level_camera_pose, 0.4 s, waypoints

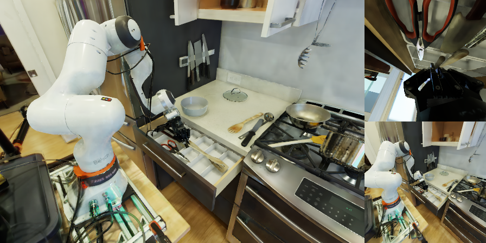R 10 696 753, 43 68 -60, 66 22 72, 10. Camera 627, -2 58 82, 100 3 0
R502674438543568440566522572010

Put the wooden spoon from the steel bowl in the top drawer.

R502678438541569440568521571000
